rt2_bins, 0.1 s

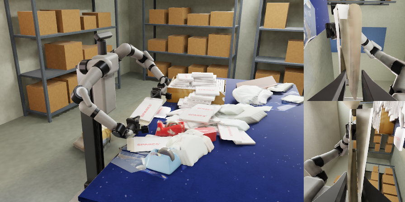R 296 -148 203, 9 96 25, 3 25 -97, 17. L 312 62 264, -6 -100 -2, 0 -2 100, 21. Camera 896 -1603 891, -31 89 -34, 94 33 0

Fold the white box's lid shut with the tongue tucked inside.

0 128 128 128 128 128 128 219 130 128 128 128 128 128 190
